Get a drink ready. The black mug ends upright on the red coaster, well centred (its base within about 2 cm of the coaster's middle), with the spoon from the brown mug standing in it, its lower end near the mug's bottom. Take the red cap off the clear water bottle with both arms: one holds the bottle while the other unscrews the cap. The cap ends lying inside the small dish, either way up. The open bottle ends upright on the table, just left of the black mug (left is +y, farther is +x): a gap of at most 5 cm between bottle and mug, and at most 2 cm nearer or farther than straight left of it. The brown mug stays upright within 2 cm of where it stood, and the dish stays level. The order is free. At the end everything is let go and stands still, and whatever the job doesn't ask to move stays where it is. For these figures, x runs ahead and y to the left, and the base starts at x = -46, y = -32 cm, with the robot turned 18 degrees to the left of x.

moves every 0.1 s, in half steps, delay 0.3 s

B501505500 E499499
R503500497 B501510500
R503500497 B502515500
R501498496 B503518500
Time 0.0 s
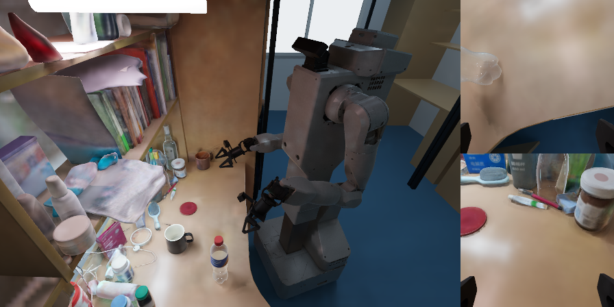C534 R480697517412539471469499595090e633682558 L515695401445582484529536589089e637691449 E500553

R501498496 B503520500
B504520500
B504520500
B504520500
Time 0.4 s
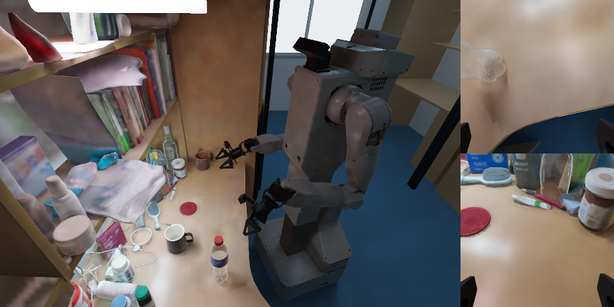C534 R480697514412539472469499595090e634682556 L516695398445582484529536589089e638691446 E500553

B503520500
B503519500
B503519500
B504519500
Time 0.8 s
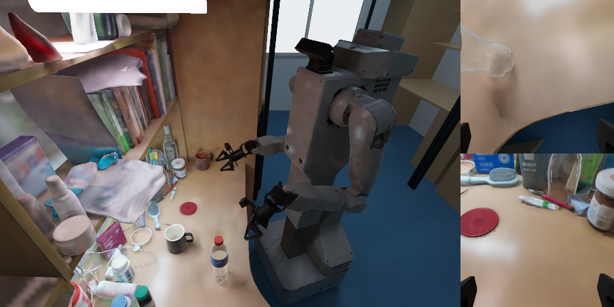C534 R481697509412539472469499595090e634682551 L517695393445582484529536589089e639691441 E500553

B504520500
B504520500
B504520500
B504520500
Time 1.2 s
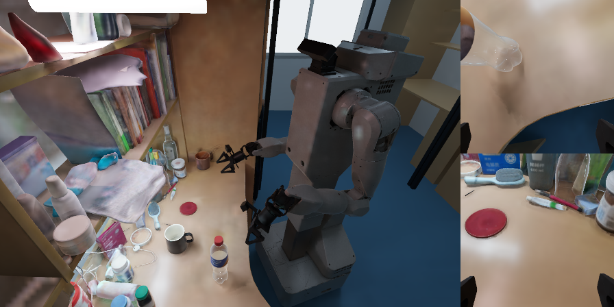C534 R482697504412539472469499595090e635682546 L518695388445582484529536589089e640691436 E500553

B504520500
B504519500
B503519500
B503519500
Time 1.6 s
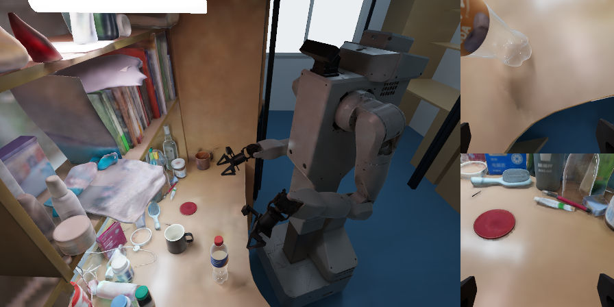C534 R483697499412539472469499595090e636682541 L518695383445582484529536589089e641691431 E500553

B503520500
B504520500
B504520500
B504520500
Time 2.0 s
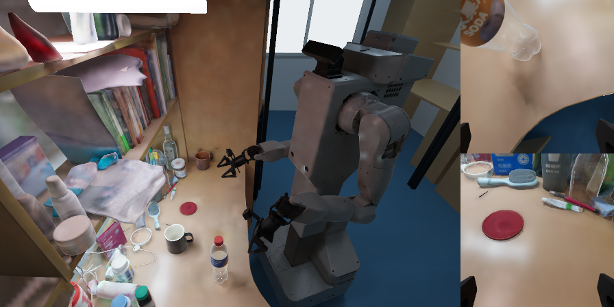C534 R484697494412539472469499595090e637682536 L519695378445582484529536589089e641691426 E500553

B504520500
B504520500
B504520500
B504519500
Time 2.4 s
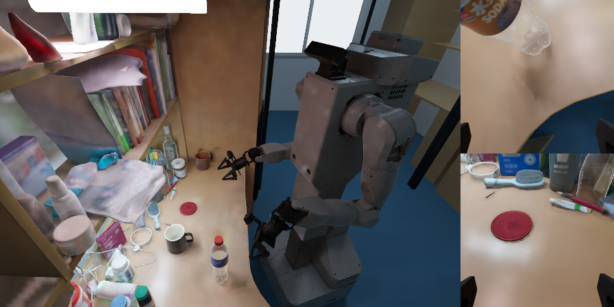C534 R485697489412539472469499595090e638682531 L520695373445582484529536589089e642691421 E500553

B504519500
B503519500
B503519500
B503520500
